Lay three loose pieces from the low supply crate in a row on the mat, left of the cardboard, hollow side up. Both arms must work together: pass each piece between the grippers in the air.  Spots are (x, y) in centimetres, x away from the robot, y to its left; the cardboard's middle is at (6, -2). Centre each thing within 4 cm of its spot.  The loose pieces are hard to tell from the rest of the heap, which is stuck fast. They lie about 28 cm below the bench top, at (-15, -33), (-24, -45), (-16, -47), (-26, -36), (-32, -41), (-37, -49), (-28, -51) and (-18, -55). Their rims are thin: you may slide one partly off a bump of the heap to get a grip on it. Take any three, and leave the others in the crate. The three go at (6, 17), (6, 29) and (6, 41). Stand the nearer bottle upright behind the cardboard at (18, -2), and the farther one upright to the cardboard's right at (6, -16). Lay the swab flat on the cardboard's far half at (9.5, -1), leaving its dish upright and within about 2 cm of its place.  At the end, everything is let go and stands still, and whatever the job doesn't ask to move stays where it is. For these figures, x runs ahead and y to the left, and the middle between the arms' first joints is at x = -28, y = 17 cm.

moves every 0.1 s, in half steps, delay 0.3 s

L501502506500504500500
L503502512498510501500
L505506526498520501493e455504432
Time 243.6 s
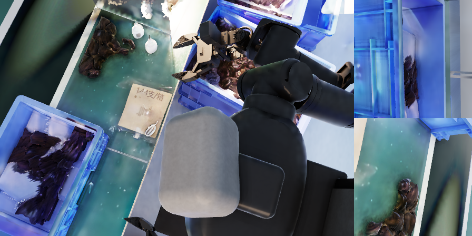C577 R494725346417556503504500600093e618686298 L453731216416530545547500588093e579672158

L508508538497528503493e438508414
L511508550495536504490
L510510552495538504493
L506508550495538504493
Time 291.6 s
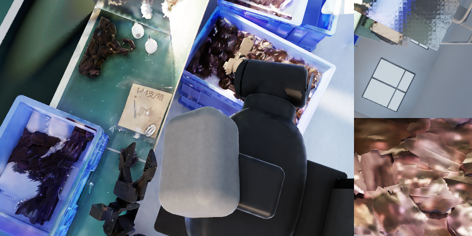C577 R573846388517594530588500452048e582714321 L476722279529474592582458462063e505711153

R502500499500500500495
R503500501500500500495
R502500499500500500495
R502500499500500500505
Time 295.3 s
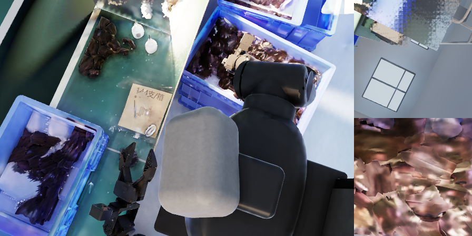C577 R571839388516594530588500453060e588712319 L476722279529474592582458462063e505711153

R497512503
R497510503
R497510503
R497508503
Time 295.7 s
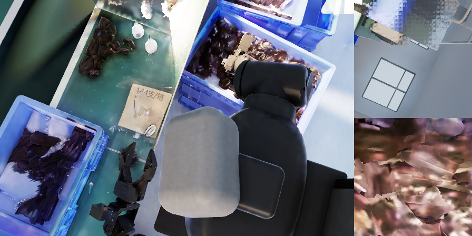C577 R572841389516594530588500453060e586712320 L476722279529474592582458462063e505711153

R496504502
R498500501
hold
hold
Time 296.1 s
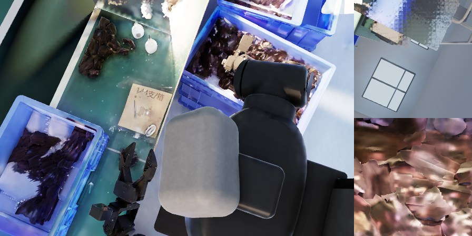C577 R572843389516594530588500453060e584713321 L476722279529474592582458462063e505711153

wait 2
R498504501
R498508501
R500510500
R499510503
R499508503
R499508503
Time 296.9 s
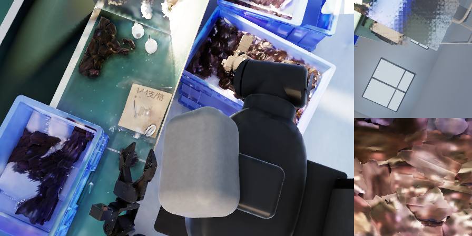C577 R572844389516594530588500453060e583713321 L476722279529474592582458462063e505711153

R498506501
R500504500
R498504501
R498504501
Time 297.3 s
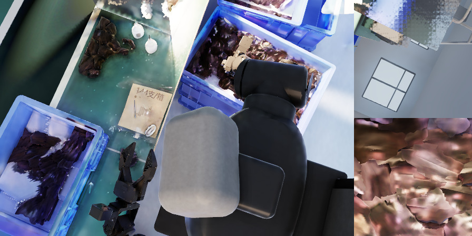C577 R572845389516594530588500453060e581714322 L476722279529474592582458462063e505711153

R498504501
R499504503
hold
R498502501
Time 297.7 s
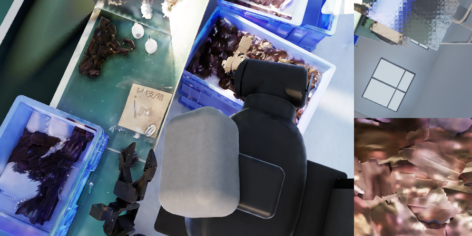C577 R572846389516594530588500453060e580714323 L476722279529474592582458462063e505711153

R498504501
R498506501
R500500500
R500500500
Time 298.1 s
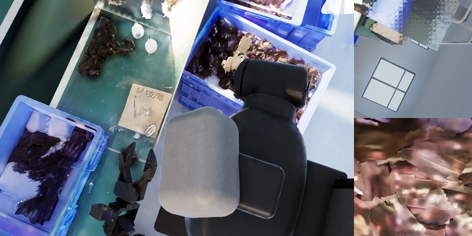C577 R572847390516594530588500453061e579714323 L476722279529474592582458462063e505711153

R496498502
R496498502
hold
R502496499
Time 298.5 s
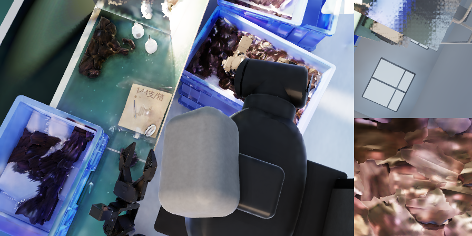C577 R571846390516594530588500453062e580714323 L476722279529474592582458462063e505711153

R502492499
R501496497
R501500497
R501500497500500500495
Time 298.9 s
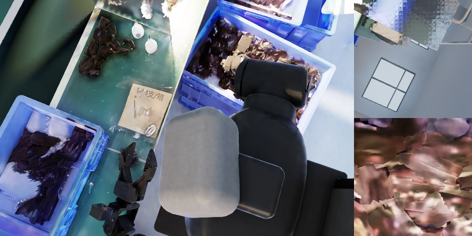C577 R571845390516594530588500453062e580714323 L476722279529474592582458462063e505711153

R501500497500500500495
R501500497500500500490
R501502497500500500490
R501502497500500500490
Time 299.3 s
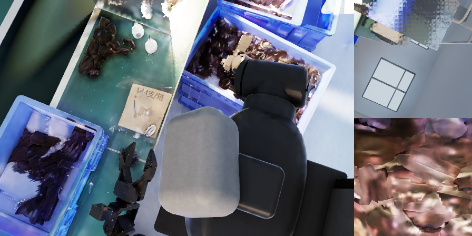C577 R571845391516594530588500453059e581714323 L476722279529474592582458462063e505711153

R501500497500500500490
R500500500500500500490
R500500500500500500490
R500500500500500500490
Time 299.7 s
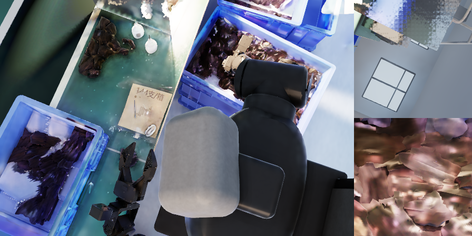C577 R571845390516594530588500453048e581714323 L476722279529474592582458462063e505711153

R500500500500500500495
R500500500500500500495
R500500500500500500495
R500500500500500500505
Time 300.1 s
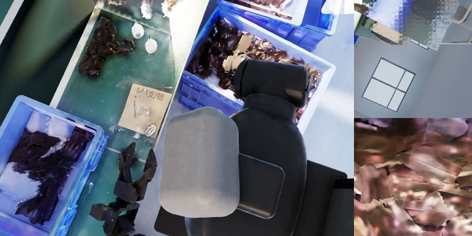C577 R571845390516594530588500453043e581714322 L476722279529474592582458462063e505711153

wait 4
R500500496
R499498492
R500500489
R501502487
R501502488
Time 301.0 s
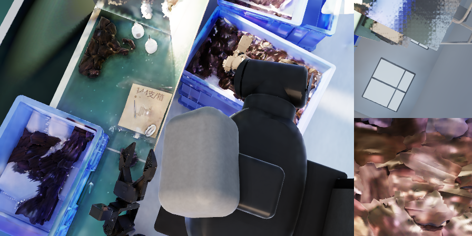C577 R571845390516594530588500453043e581714322 L476722279529474592582458462063e505711153

R500502491500500500505
R500502491
R501502493497500499517
R501502493497500499518
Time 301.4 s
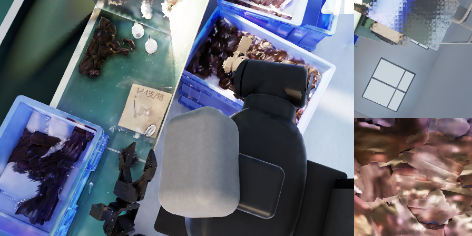C577 R571844389516594531588501453041e582714321 L476722279529474592582458462063e505711153

R500502496498500501514
R498500501500500500505
hold
hold
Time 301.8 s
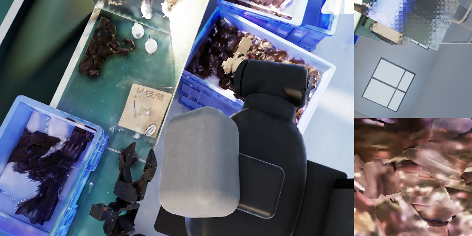C577 R571845388516594530588500453054e582714321 L476722279529474592582458462063e505711153

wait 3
R502500504
R503500507
R501498506
R498498505
hold
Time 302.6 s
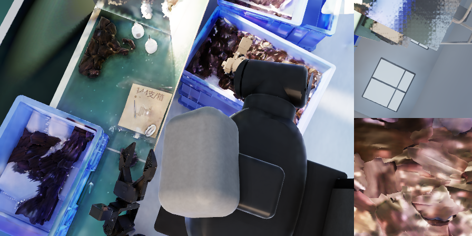C577 R572845388516594530588500453057e582714321 L476722279529474592582458462063e505711153

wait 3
R497502503
R499504503
hold
R500504500
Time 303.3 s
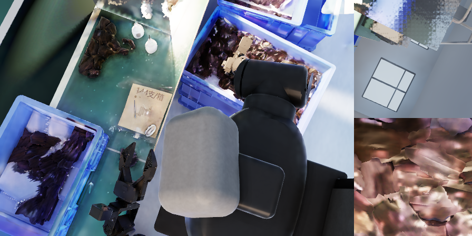C577 R572845388516594530588500453057e582714321 L476722279529474592582458462063e505711153

hold
R500502500
R500504500
hold
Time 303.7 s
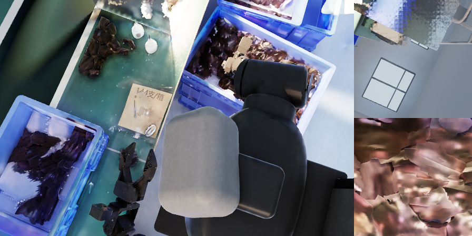C577 R571846389516594530588500453057e581714322 L476722279529474592582458462063e505711153

R500502500
R501502502
R501504502
R500504500
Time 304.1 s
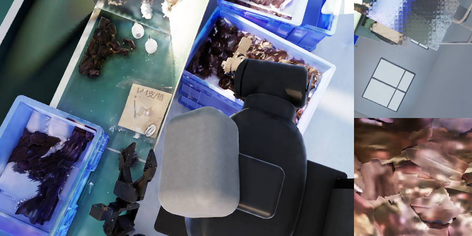C577 R571846389516594530588500453057e580714322 L476722279529474592582458462063e505711153

R500500500
R500500500
hold
hold
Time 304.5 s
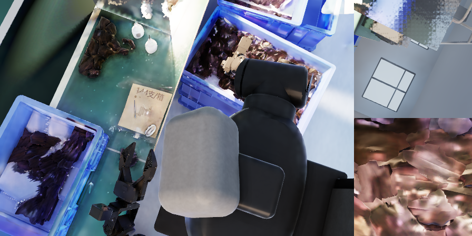C577 R571846389516594530588500453058e579714323 L476722279529474592582458462063e505711153

R500498500
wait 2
R504498498
R504498498500500500495
R502500499500500500495
R500500500500500500490
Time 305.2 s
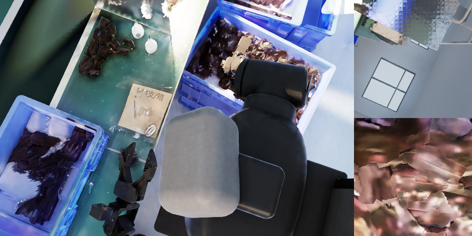C577 R571846389516594530588500453058e580714323 L476722279529474592582458462063e505711153

R500500500500500500490
R498500501500500500490
R496500502501500502490
R496500502501500502495
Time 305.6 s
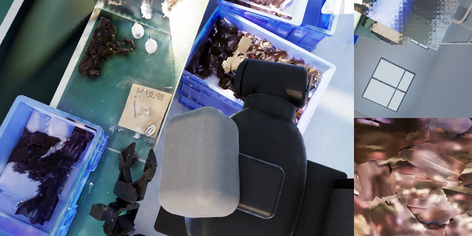C577 R572846389516594530588500453051e580714322 L476722279529474592582458462063e505711153

R496500502500500500495
R494498501500500500490
R494498501501500502495
R494500501501500502490
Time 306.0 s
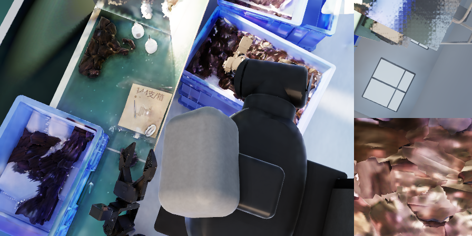C577 R572846389516594530588500453048e580714322 L476722279529474592582458462063e505711153

R494500501501500502495
R496500500500500500495
R497500499500500500495
R497500499500500500505
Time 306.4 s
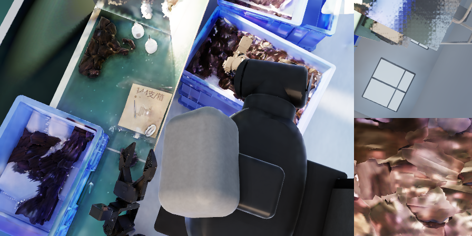C577 R572846389516594530588500453046e580714322 L476722279529474592582458462063e505711153

hold
hold
hold
R500500500500500500490
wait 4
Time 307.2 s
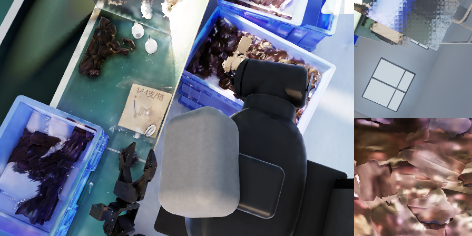C577 R571846389516594530588500453046e580714322 L476722279529474592582458462063e505711153

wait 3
R500498500
R499490498
R501482497
R504460494497498503490
R502438490496496506490
R501416487493492510490
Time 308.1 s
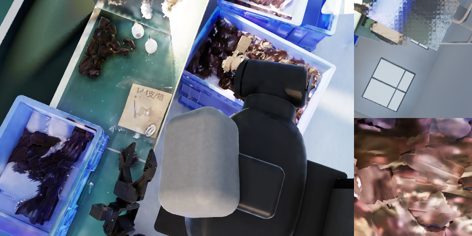C577 R570844389516594530588500453046e583713321 L476722279529474592582458462063e505711153

R492404477491490515490
R485402471488486518490
R478404464485484522490
R474408461484482524490
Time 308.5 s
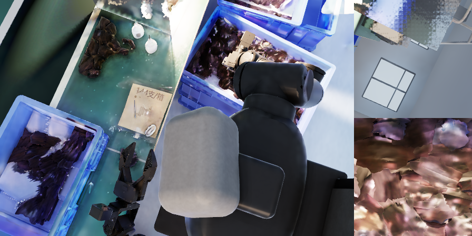C577 R568831386509596526590504456046e595707317 L476722279529474592582458462063e505711153

R472410460484482524490
R471412458484482524490
R468412457483480525490
R470412456482480523490
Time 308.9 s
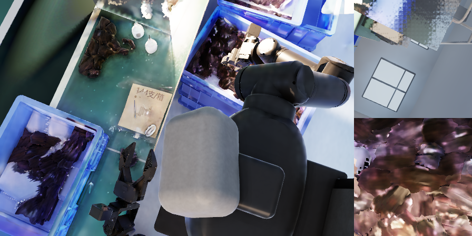C577 R561812377489598514593516465046e610695315 L476722279529474592582458462063e505711153

R468412457484482524490
R466414456484482524490
R467416455482482523490
R464414457483482525490
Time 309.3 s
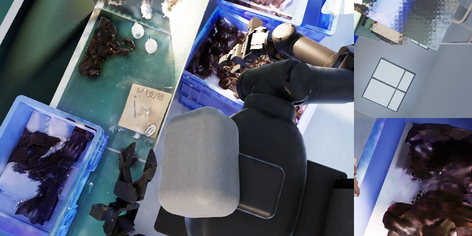C577 R553794367469595498592530475046e617685317 L476722279529474592582458462063e505711153

R466416456483482525490
R461422450483482525490
R458428449484482524490
R459444450485484520490
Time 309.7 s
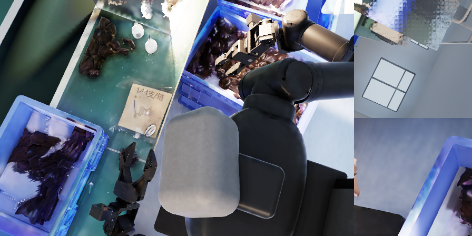C577 R544776356452585480587545482046e620677321 L476722279529474592582458462063e505711153

R458458455488488516490
R458464453489488516490
R473478468493492510490
R470478472493492510490
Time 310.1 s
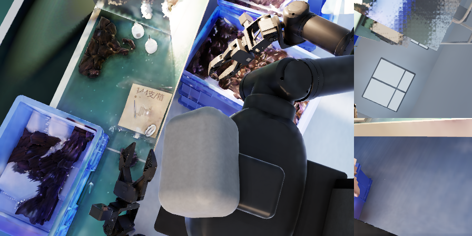C577 R535762346442573465581557486046e620674325 L476722279529474592582458462063e505711153

R461472460489490514490
R451464452488488518490
R469478468493492510490
R469478468493492510490e493498518
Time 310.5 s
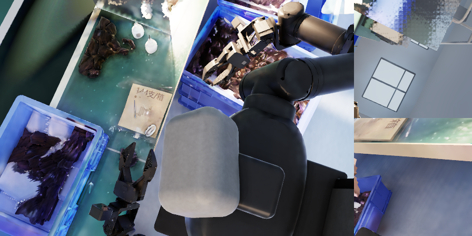C577 R528757339438566457577563487046e619675327 L476722279529474592582458462063e505711153

R460470459490490513490
R458466449488488516490
R472478466492492512490
R469478470493492510490
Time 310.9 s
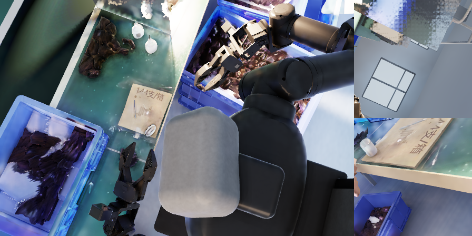C577 R520751331435557449571569487046e617676329 L476722279529474592582458462063e505711153

R460470459490490513490
R452464451488488518490
R471478469492492512490
R469478470493492510490
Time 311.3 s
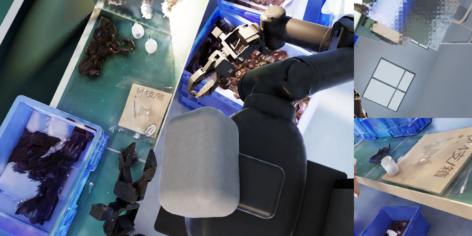C577 R513746323434548442566574486046e615679332 L476722279529474592582458462063e505711153

R461470460490490513490
R454462450488488516490
R470476467491492510490
R470476467494492511490
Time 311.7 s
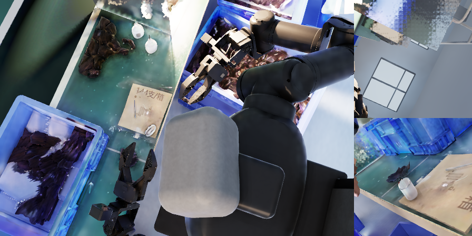C577 R506741316434538435559579485046e611682334 L476722279529474592582458462063e505711153

R461468460491490515490
R455462452489488516490e464520527
R471476469493492510490e475510522
R473478468494490511490
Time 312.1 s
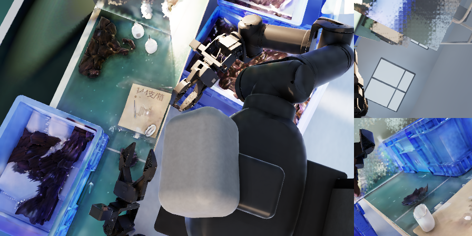C577 R499735308435527429553583484046e606687337 L476722279529474592582458462063e505711153

R463470461490490513490
R456464458489490516490
R470476472493494510490
R466472467492492512490
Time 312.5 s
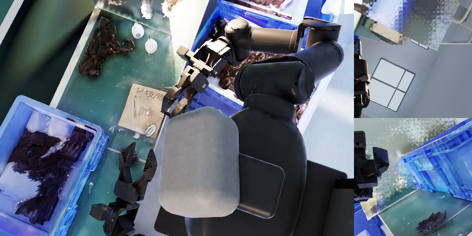C577 R491729301438517423546587481046e600691340 L476722279529474592582458462063e505711153

R453458453489488516490
R456462460491490515490e449526514
R472476475493494510490
R489494490
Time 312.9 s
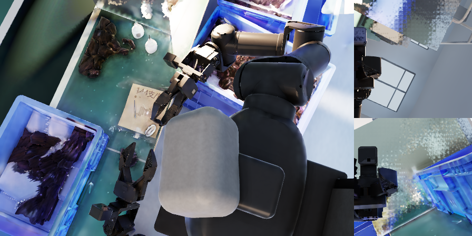C577 R484723293442506419540589479046e593696342 L476722279529474592582458462063e505711153

R497498497
hold
hold
L504496514
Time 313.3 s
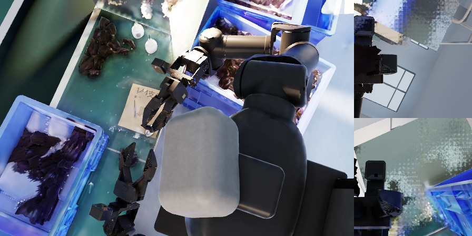C577 R479718289445500417535591476046e587700343 L476722279529474592582458462063e505711153

L507490525
L512484538
L513482540
L513482536
L509490520
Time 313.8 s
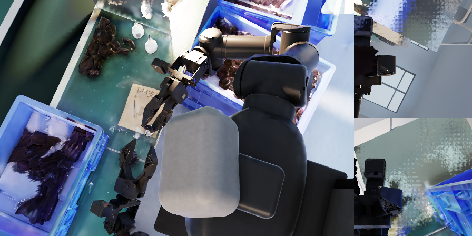C577 R479719289445500417535591476046e587700343 L477721283529475592583458463063e505712154

L507492516
L508494518
L509492520
L507494516
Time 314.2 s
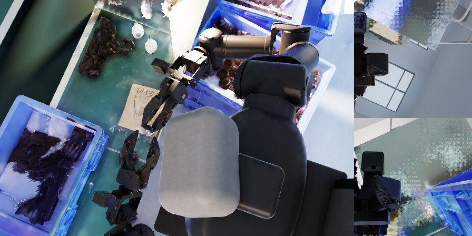C577 R479718289445500417535591476046e587700343 L479718288529474592582458462063e505714158

L506494513
L506496513
L506496515
L506496513
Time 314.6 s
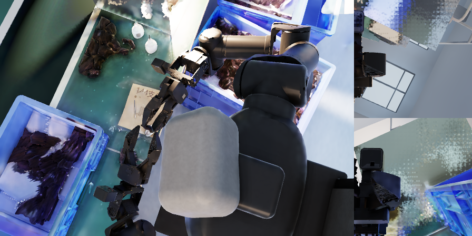C577 R479718289445500417535591476046e587700343 L480717292529474592582458462063e505715159

L503498507
hold
L501500502500500500495
L501500502500500500495
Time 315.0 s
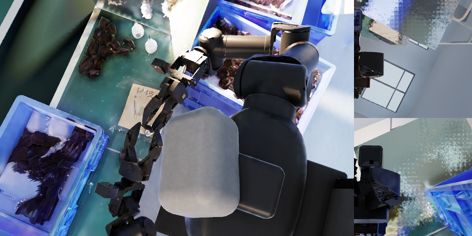C577 R479718289445500417535591476046e587700343 L480717294529474592582458462063e505715161

L500500500500500500490
L500500500500500500490
L500500500500500500490
L500500500500500500490
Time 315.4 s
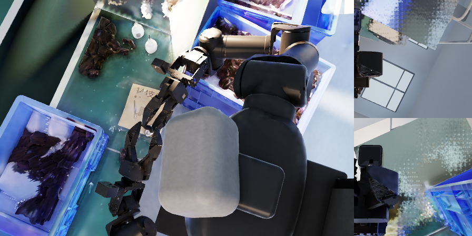C577 R479718289445500417535591476046e587700343 L481716294529474592582458462058e505716161

L500500500500500500490
L500500500500500500490
L500500500500500500490
L502500499500500500490
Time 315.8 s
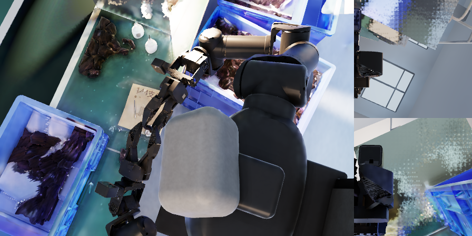C577 R479718289445500417535591476046e587700343 L481716294529474592582458462046e505716161

L502500499500500500490
L502500499500500500495
L502500499500500500495
L502500499500500500495
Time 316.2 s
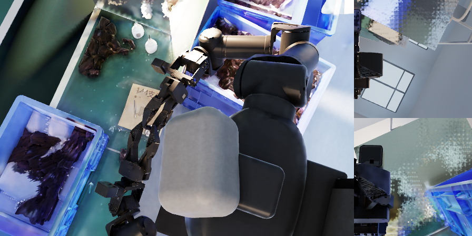C577 R479718289445500417535591476046e587700343 L480716294529474592583458462038e505716161

L502500499500500500505
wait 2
R500500500500500500520
R500500500500500500520
R500500500500500500516
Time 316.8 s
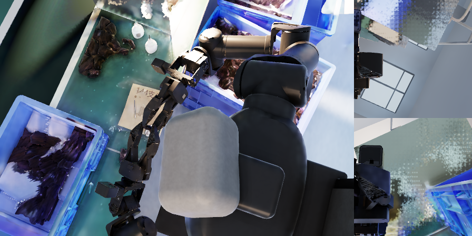C577 R479718289445500417535591476046e587700343 L480716294529474592583458462038e505716161

R500500500500500500506
hold
hold
hold
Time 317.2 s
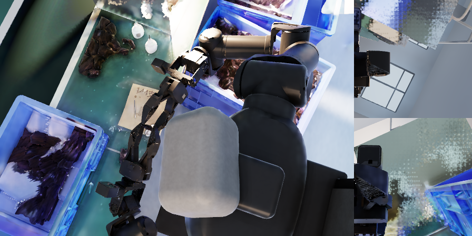C577 R479718289445500417535590476064e587700343 L481716294529474592583458462038e505716161

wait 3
R506500508
R512500517
R528508534505502496500 L497504493
R542518547508504492500 L494506485
R531514532506504493500 L494504487
R528518525508506492500 L488512477493496503500
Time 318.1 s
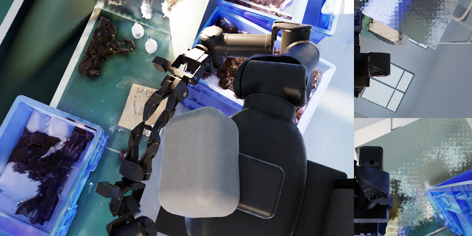C577 R480719291444500417535591477064e588698344 L481716294529474592582458462038e505715161

R536520528509506492500 L483520462486492504500
R543528534512506488500 L474528450478488505500
R545528533513506485500e541458499 L474532450472486506500
R545530533513508485492 L471532449471484508500
